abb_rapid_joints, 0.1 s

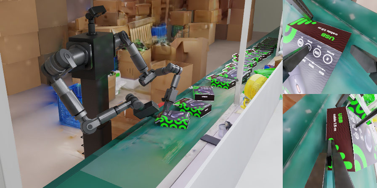R joints 125 -90 -135 -83 38 61 -60, 397 101 44, 33 67 -66, 86 8 51, 0. L joints -118 -79 129 -96 -54 99 104, 441 201 58, -19 -44 -88, -48 82 -31, 80. Camera 951 -1672 888, -33 88 -34, 94 35 0
T_ROB_R: MoveAbsJ [125.2,-90.3,-135.2,-83.5,38.5,61.4,-59.7], vmax, fine, tool0;
T_ROB_R: g_MoveTo 0.0;
T_ROB_L: MoveAbsJ [-117.8,-78.9,128.7,-96.3,-54.3,99.0,104.0], vmax, fine, tool0;
T_ROB_L: g_MoveTo 80.0;

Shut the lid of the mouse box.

T_ROB_R: MoveAbsJ [126.4,-90.5,-135.6,-79.8,39.8,59.6,-61.4], vmax, fine, tool0;
